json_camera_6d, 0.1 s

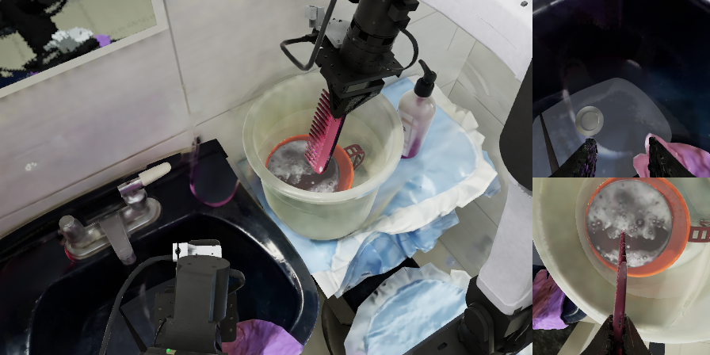R 101 -94 697, -20 61 77, 86 -26 43, 6. L -100 168 714, -14 -12 98, 99 0 14, 34. Camera 825, 0 -50 -87
{"right": {"position": [0.101, -0.094, 0.697], "rotation": [-0.463, -0.750, 0.472, 0.863, -0.260, 0.434], "gripper": 0.006}, "left": {"position": [-0.100, 0.168, 0.714], "rotation": [0.017, -0.993, -0.115, 0.990, 0.001, 0.142], "gripper": 0.034}}

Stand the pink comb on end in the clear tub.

{"right": {"position": [0.104, -0.096, 0.711], "rotation": [-0.486, -0.752, 0.445, 0.858, -0.315, 0.406], "gripper": 0.000}, "left": {"position": [-0.140, 0.232, 0.728], "rotation": [-0.192, -0.973, 0.127, 0.904, -0.125, 0.408], "gripper": 0.039}}
